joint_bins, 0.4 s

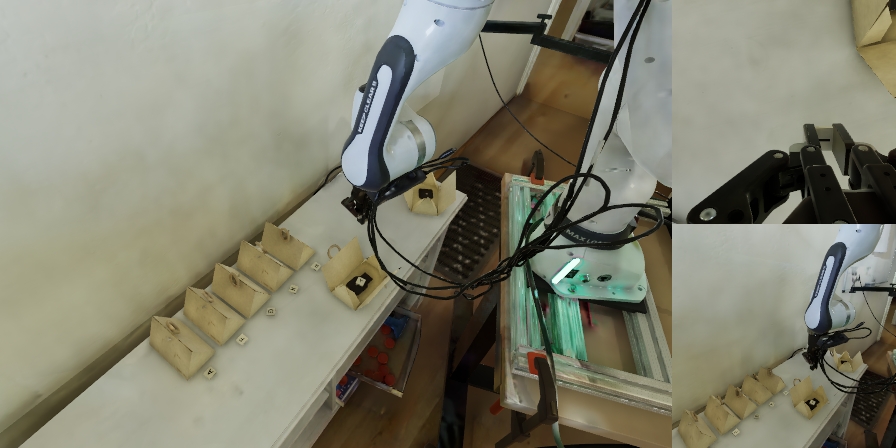R joints 9 27 -10 -146 37 173 1, 416 -54 81, 1 0 -100, 59 81 1, 17. Camera 298 571 764, 19 -64 -75, -96 -29 0

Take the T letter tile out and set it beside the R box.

134 143 131 147 116 124 119 1
